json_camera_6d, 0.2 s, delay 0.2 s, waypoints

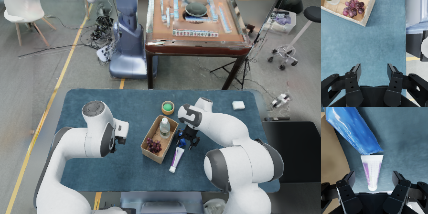R 142 235 1099, -31 84 45, 91 40 -10, 69. L -216 173 850, -1 52 86, -8 85 -51, 49. Camera 1136, 3 -50 -87
{"right": {"position": [0.142, 0.235, 1.099], "rotation": [0.266, -0.380, 0.886, 0.912, 0.398, -0.103], "gripper": 0.069}, "left": {"position": [-0.216, 0.173, 0.850], "rotation": [0.996, 0.078, -0.035, -0.085, 0.853, -0.515], "gripper": 0.049}}

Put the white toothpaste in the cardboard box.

{"right": {"position": [0.123, 0.279, 1.120], "rotation": [0.276, -0.381, 0.883, 0.910, 0.399, -0.112], "gripper": 0.069}, "left": {"position": [-0.216, 0.173, 0.850], "rotation": [0.996, 0.079, -0.027, -0.082, 0.854, -0.514], "gripper": 0.049}}
